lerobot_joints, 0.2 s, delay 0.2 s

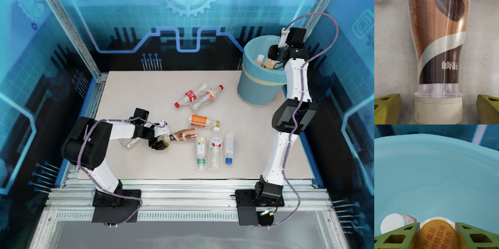R joints -12 138 144 -40 -2 -4, 640 -434 257, 82 -13 -56, -14 -99 2, 29. L joints -16 101 41 -6 39 54, 284 113 19, 12 -68 -72, -98 -18 0, 66. Camera -116 0 852, 50 0 -86, 0 -100 -1
{"right_j1.pos": -12.1, "right_j2.pos": 138.1, "right_j3.pos": 143.9, "right_j4.pos": -39.7, "right_j5.pos": -2.1, "right_j6.pos": -3.6, "right_grip.pos": 31, "left_j1.pos": -16.2, "left_j2.pos": 101.0, "left_j3.pos": 41.2, "left_j4.pos": -6.3, "left_j5.pos": 38.9, "left_j6.pos": 54.4, "left_grip.pos": 71}

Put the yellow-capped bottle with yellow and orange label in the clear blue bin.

{"right_j1.pos": -12.9, "right_j2.pos": 143.0, "right_j3.pos": 145.1, "right_j4.pos": -36.4, "right_j5.pos": -2.3, "right_j6.pos": -2.5, "right_grip.pos": 0, "left_j1.pos": -16.2, "left_j2.pos": 101.0, "left_j3.pos": 41.2, "left_j4.pos": -6.3, "left_j5.pos": 38.9, "left_j6.pos": 54.4, "left_grip.pos": 70}
